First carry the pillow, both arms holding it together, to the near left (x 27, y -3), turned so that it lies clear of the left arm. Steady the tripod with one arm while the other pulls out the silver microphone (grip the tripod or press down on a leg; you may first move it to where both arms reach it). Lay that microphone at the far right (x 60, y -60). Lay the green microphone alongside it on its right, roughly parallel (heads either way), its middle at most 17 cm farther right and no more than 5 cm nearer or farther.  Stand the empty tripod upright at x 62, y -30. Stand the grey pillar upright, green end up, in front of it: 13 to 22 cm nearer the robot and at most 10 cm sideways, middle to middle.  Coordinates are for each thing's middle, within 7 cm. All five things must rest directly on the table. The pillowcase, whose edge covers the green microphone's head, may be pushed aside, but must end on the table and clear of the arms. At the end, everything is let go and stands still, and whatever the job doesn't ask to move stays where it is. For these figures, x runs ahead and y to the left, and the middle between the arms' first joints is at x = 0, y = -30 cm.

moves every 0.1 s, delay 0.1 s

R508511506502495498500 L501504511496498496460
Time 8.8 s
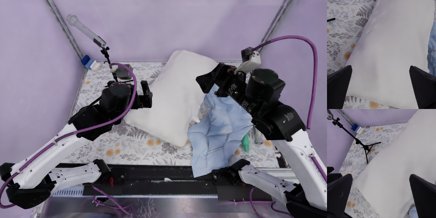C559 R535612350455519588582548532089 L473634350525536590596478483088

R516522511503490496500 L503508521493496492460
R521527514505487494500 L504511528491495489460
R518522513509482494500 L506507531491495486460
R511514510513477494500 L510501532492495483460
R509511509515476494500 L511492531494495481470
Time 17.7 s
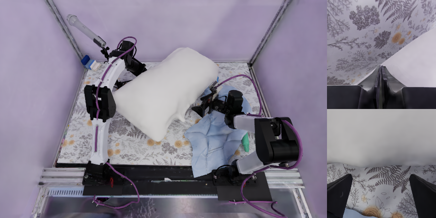C559 R537689369423526558563519575089 L474685417542581540559442557000

R493469507517513501500 L540443478512522485500
R497468510517511502500 L540445477510520486500
R492466506518513503500 L539443474510522486500
R493465508518512503500 L538444474509520487500
R485465498519516503500 L537443470510524487500
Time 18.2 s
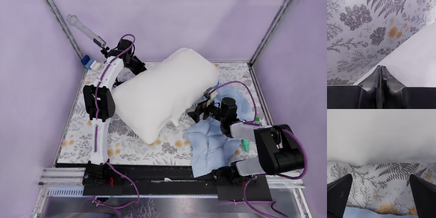C559 R533692363429530563569517570089 L475681417548577542563436544000

R491460506520514504500 L534449469507521488500
R485461500520517505500 L531450464507524489500
R481459498521518506500 L529451461507525490500
R481458499521518507500 L527453462506524491500
R479456499522519509500 L524455459505524492500
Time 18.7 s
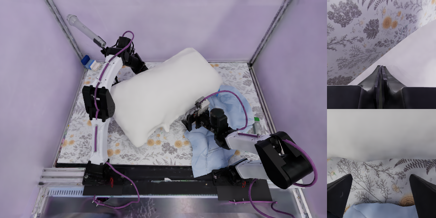C559 R525697353438537569577511563089 L476677415555574538569433529000

R478453502523521511500 L522456459505523493500
R478451503523521513500 L520462459504522494500
R475451502522522515500 L516465457502521495500
R474453501520522516500 L515464455502520496500
R473455500519521517500 L515465454501520496500
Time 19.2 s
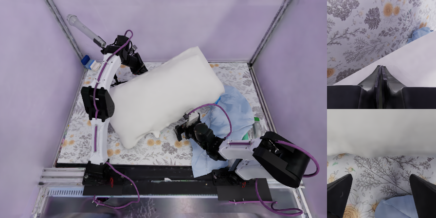C559 R516699343449535579584501554089 L475675410559574532574435514000

R470455500517521518500 L511467453500518497500
R466455501515522520500 L508469454500517498500
R464454500514521521500 L506470455499516499500
R461455497512520522500 L503476454497515501500
R461458495511520522500 L501483452494513503500
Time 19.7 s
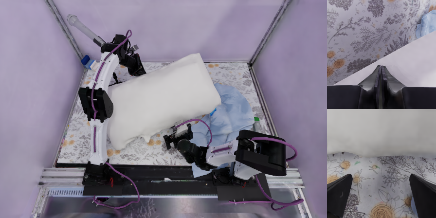C559 R505699334458528586590498544089 L472673404559576527579439501000

R463462495509519521500 L501486452493512504500
R463466494508518519500 L498489449491511506500
R464469493506518518500 L496492446489510508500
R469473496505518516500 L495494446487509508500
R468475495505518515500 L492499445484507510500
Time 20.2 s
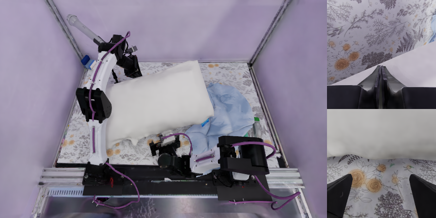C559 R488697324463522590593504536089 L466675400551582525586449494000

R469477496505518514500 L489502444482506512500
R475479499505518512500 L490502444482505511500
R475479500505518511500 L486506444480505513500
R476481501505518509500 L482509444479504516500
R484482506506517507500 L485504446480503513500
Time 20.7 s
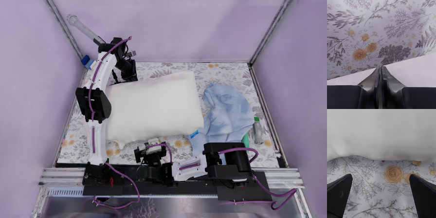C559 R472696316468522592595513530089 L458680396537591520593463494000

R484483507507517506500 L481510446478503516500
R486484509508518503500 L477516446476502518500
R481484510510518502500 L472523448475502522500
R482484511511517501500 L469530448473501524500
R491492515512516499500 L470539450472501524500
